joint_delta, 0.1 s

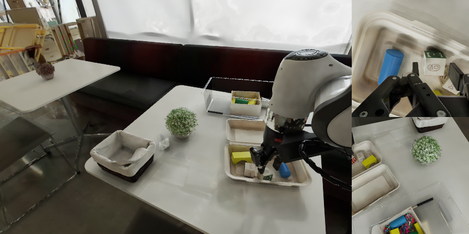R joints -4 1 4 -169 -8 171 46, 331 9 53, 2 -1 -100, 62 78 0, 47. Camera 270 464 523, 56 -61 -56, -77 -64 -8

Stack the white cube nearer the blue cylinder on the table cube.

R499525489505462521527501
